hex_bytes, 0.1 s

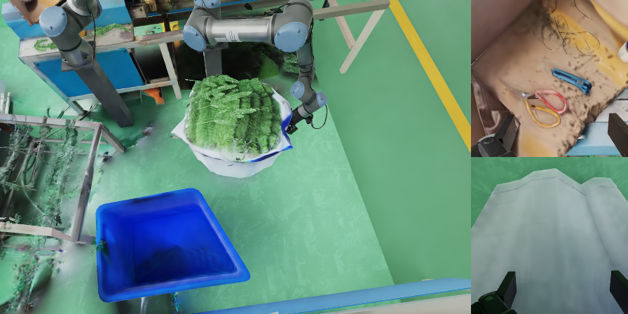R 298 1439 761, -55 83 -10, 18 -1 -98, 88. L -889 686 1317, -7 89 45, 98 -2 19, 87. Camera 1014, 2 93 37, 100 -2 0

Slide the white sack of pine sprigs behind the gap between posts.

7D07F981B8027F97FF000800800800800800800017
